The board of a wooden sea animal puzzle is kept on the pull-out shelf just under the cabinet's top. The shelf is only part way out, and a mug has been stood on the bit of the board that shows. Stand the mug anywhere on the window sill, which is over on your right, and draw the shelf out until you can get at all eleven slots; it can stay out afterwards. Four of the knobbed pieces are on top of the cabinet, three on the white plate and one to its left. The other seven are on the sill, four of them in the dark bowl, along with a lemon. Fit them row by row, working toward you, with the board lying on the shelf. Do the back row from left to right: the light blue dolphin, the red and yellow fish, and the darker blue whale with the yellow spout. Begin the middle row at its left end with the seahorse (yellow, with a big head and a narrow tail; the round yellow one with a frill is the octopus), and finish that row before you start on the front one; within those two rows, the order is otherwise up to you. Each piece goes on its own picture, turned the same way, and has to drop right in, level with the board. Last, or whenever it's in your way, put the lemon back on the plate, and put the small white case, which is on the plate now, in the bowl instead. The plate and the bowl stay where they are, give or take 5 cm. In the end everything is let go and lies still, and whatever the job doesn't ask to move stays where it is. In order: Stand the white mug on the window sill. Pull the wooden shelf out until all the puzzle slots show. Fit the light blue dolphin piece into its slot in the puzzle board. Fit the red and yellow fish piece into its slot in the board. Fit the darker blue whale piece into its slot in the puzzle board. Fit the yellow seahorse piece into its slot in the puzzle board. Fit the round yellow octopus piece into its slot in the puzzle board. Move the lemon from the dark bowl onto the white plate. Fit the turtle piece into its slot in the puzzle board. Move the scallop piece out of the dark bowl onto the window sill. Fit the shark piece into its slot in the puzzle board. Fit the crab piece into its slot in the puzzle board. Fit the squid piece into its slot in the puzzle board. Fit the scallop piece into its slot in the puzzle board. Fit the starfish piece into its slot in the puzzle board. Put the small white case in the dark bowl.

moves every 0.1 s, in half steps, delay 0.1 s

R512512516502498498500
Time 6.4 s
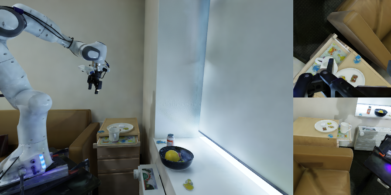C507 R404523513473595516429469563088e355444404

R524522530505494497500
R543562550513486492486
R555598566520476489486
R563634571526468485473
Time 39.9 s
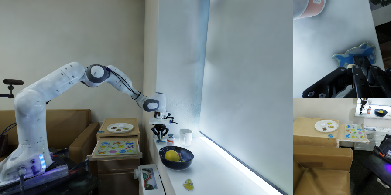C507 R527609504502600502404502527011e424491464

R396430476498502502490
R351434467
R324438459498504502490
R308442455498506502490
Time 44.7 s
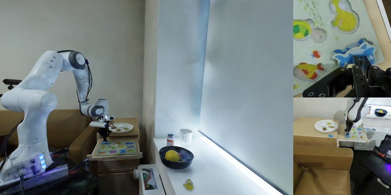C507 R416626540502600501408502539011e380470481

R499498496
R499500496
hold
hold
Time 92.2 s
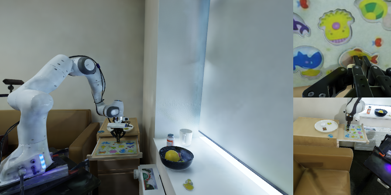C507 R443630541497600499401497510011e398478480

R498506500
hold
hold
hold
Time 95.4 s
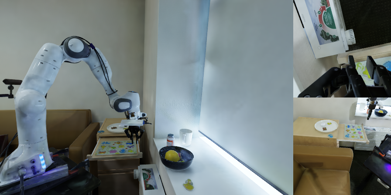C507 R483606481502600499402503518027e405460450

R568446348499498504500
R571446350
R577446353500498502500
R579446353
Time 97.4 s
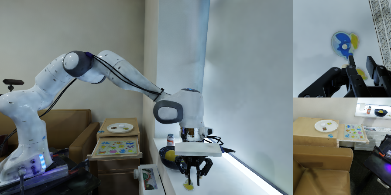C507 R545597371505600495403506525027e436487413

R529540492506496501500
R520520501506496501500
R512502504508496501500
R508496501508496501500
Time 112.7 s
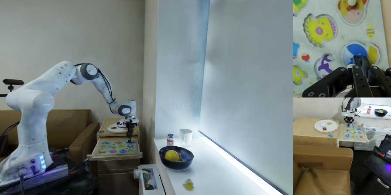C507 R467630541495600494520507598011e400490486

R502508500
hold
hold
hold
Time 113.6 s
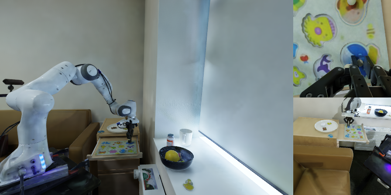C507 R467631541495600494520507598027e401491486

R500496502
R500496502
R500496500
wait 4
R500474500
R502454502
R516420472500504500500
R531394438500506500500
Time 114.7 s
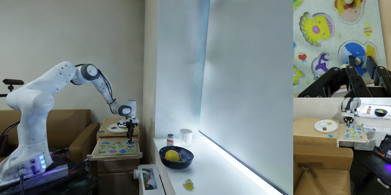C507 R468629542496600495520506598027e401489485

R543378395498510502500
R545372363495512503500
R546376345495514503500
R542386340497514504500
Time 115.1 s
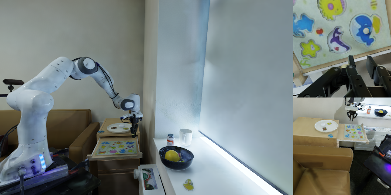C507 R479614532498600496527504596027e401480479

R541402338497514504500
R541416336497516504500
R543430334497516504500
R545440335497516504500
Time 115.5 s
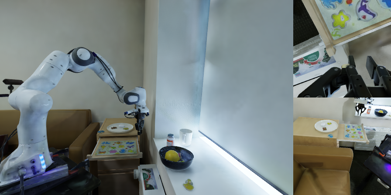C507 R492599507498600497537504593027e403469467

R549452335497518504500
R551458335498518502500
R553466338500518502500
R554472340500518502500
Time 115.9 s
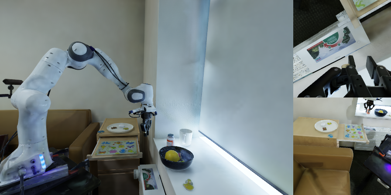C507 R503594485499600497546503589027e406466460

R554474342501518504500
R558476346501520504500
R565476352504520503500
R573478355504520503500
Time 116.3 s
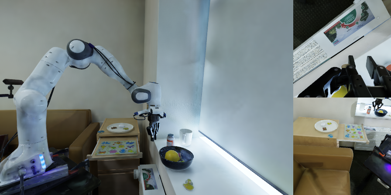C507 R515591457499600497556503583027e412466451

R577484355502520502500
R581490354502518502500
R585496354502518502500
R587498355502516502500
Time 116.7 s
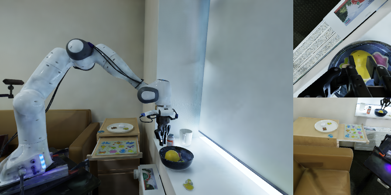C507 R525587436500600499564500577027e418468445

R589506355499516504500
R591512355499516504500
R590530361499514504500
R591546367499512504500
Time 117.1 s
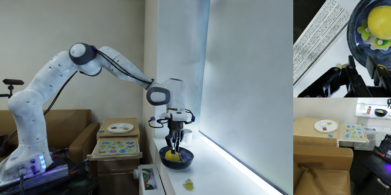C507 R537587412501600500571500570027e428476437

R574572401502508502500
R560590432502506502500
R541588469
R527576494
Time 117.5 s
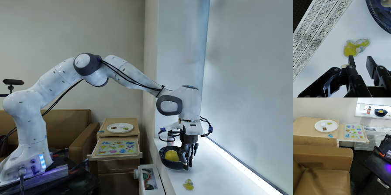C507 R546598394501600500576499565027e437490428

R519546509
R515520510
R513502508
R510494503
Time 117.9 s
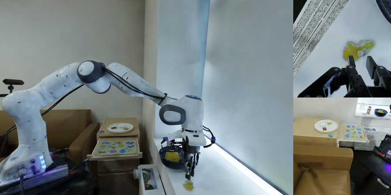C507 R547604394500600500575500566027e440497427

R506496503
hold
hold
R498504502
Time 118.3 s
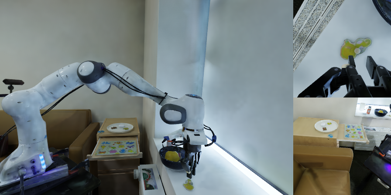C507 R549603395500600500575499566027e440497427

hold
hold
hold
hold
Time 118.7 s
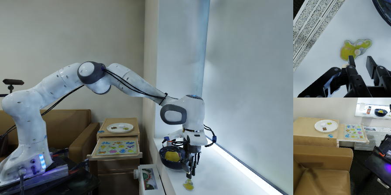C507 R549604395500600501575500566027e440498427

hold
R498506502500502502500
R497516504
R497526504
R499534504500500502500
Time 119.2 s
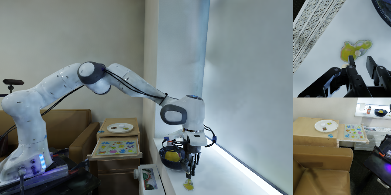C507 R548605395499600501576500566027e440498427

R501534504
R504532503
R506526503
R506522501
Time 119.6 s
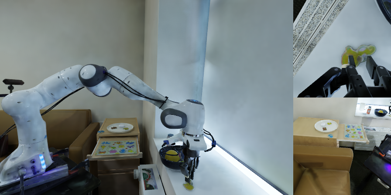C507 R547610396497600501575502566027e441501427

R508516501
R508512501
R508508501
R508506501
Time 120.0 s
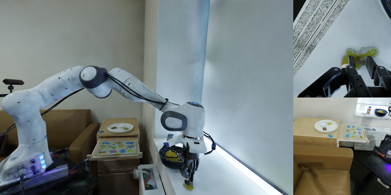C507 R547612396497600501575502566027e442503426

R508506501
R508504499
R508504499
R510504499
R510504501499502496473
R508504501498502498473
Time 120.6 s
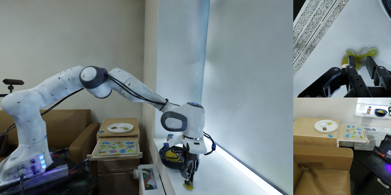C507 R547612396497600501576502565024e442503426

R506502499498500498476
R504502499498500498485
R500500498498500500489
R498502498500500500489
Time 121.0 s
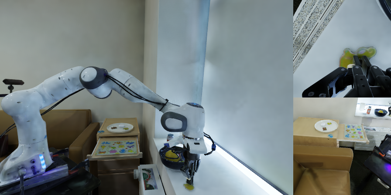C507 R548612396498600501576501565011e442503426

R496502497500500502489
R498500498
R498500500
R496500499
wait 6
R498496500
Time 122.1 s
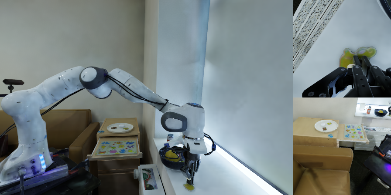C507 R548612396498600500576501565011e442503426

R498490500
R500466500500496500490
R500442500500492498490
R495396507500478498490
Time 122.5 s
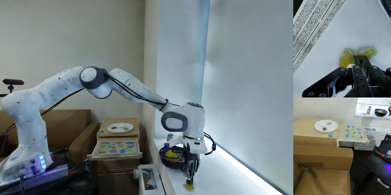C507 R548612395498600500576502565011e442502426

R486356512502462500490
R461330533504446501490
R436322552504436501490
R400348581506428501490
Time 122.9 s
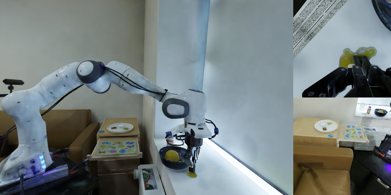C507 R549591397499600498560502580011e437491427

R371374603506422503490
R344416620505416505490
R331446628506412503490
R327476629508408499490
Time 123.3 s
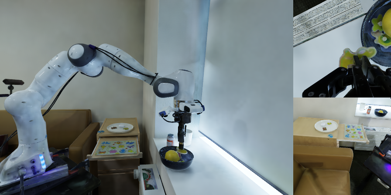C507 R538576409497600497530503595011e427475432

R324494631508406499490
R325504629510402497490
R325506627510400497490
R327506624510396497490
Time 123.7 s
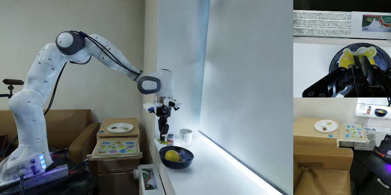C507 R516576431496600497477502597011e411459435

R330506622509394495490
R334508620509394495490
R336512619511394495490
R338518617510394497490
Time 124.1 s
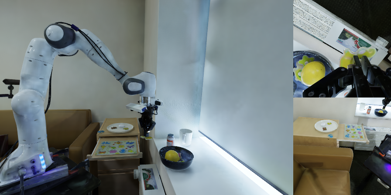C507 R495579450496600497432500573011e398451434

R341522613510394497490
R345530610508394497490
R350536608508394497490
R352542607508394497490
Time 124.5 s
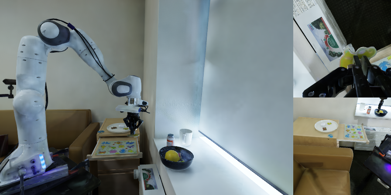C507 R477583466496600497406497535011e391447434

R356548605508396497490
R359554602508400497490
R363558598508402497490
R367568597508406497490
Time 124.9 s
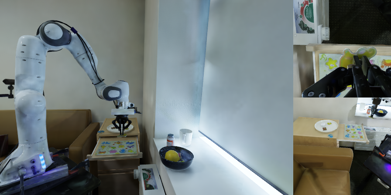C507 R455592486497600498403496478011e387447438

R374576594506408499490
R378586594506412499490
R382590593506416499490
R388594592506420499490
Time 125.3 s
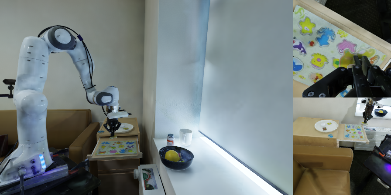C507 R439601500497600498419497442011e388449445

R391594590504426499490
R406588582504436499490
R419582576504446499490
R446574555504458499490
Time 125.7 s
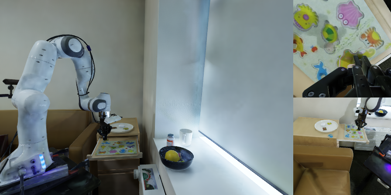C507 R422614514497600498444497417011e391455457

R467566538504470499490
R487552518504480499490
R497540508504488499490
R502526500502492498490
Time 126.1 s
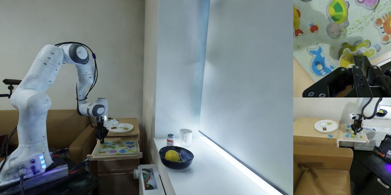C507 R415624520497600498456497410011e394462466

R502516498503494496490
R505510497503494496490
R505506497505494497490
R503504494505496497490
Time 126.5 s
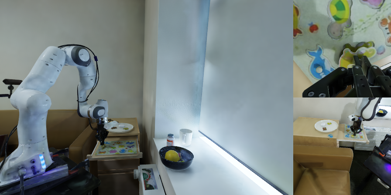C507 R415626521496600498456497410011e395464468

R503504494503496496490
R503502492503496496490
R503502492503496496490
R503500492503496496490
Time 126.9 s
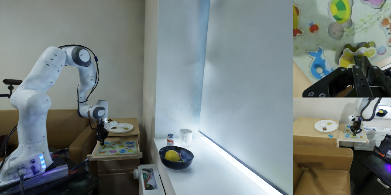C507 R415626521496600498456497410011e395465468

R503500492503496496490
R501500492
R497500492
R495498491
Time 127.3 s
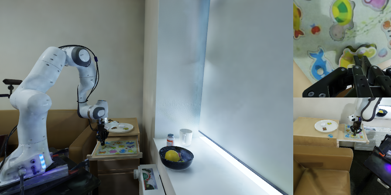C507 R416627521498600499458498409011e395465469

R497498494
R499496496
R500494498
R500494500
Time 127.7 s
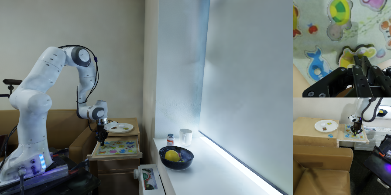C507 R416627520498600499458499409011e394465469

R500494500
R500494500
R500494500
R498496500
R498496500
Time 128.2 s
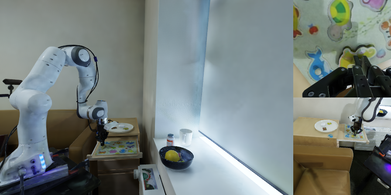C507 R416627520498600500458499409011e394465469

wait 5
R500502500
R502504498
R502504498
R502506498
R502508498
R502508498
R502510498
R502510498
R502510498
R502512500
R504512501
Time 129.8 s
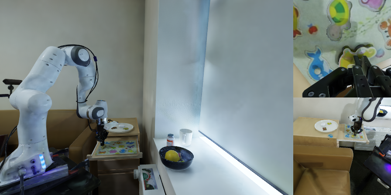C507 R416626520498600499458499409011e394464469

R504512501
R504512501
R504510503
R505508505
R507506507
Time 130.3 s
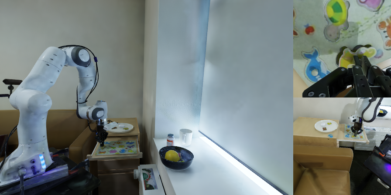C507 R416628519498600499458498409011e394465469

R507504507
R503504505
R502502502
hold
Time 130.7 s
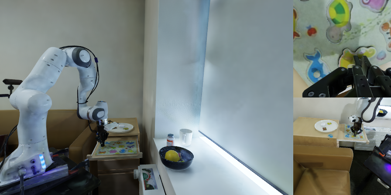C507 R416628520498600499458498409011e395466470

R500502500
hold
R500504500
R500504500
R500506500
R500508500
R500508500
R500508500
R500508500
R500508500
R500508500
R500508500
R500508500
R500508500
R500504500
R500498500
R500494500
R500488500
R500484500
R500478498
R500480498
R500482498
R500482498
R500484498
R500484498
R498484498
R500484498
R500484498
R498484498
R499484496
R497488494
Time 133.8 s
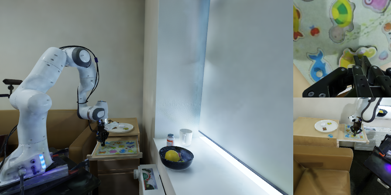C507 R417627521498600500458500409011e395465469

R495492491
R493496491
R493500491
R495502495
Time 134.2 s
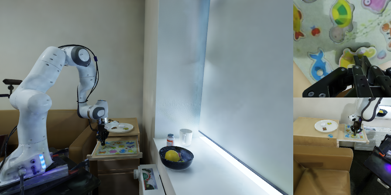C507 R417626520498600500458499409011e394464468

R496502497
hold
hold
hold
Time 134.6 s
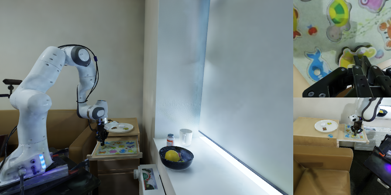C507 R416626520498600499458498409011e394464468

hold
R502502502
R502504502
R501506504
R501506504
R501508504
R501508504
R501510504
R501510504
R501510504
R501512504
R501512504
R501512504
R501512504
R501510504
R503508506
R503506506
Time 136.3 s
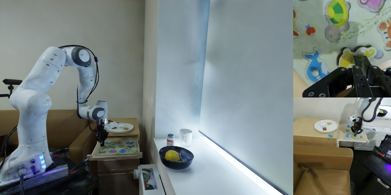C507 R416628519498600499458498409011e395465469

R503504505
R502502502
R502502500
hold
